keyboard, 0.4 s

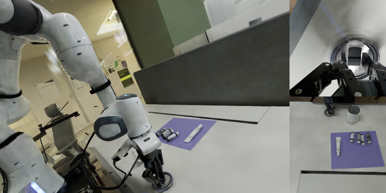R -108 411 472, -3 100 1, 41 1 91, 34. Camera 429, -8 19 98, 92 39 0

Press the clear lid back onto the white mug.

> x1
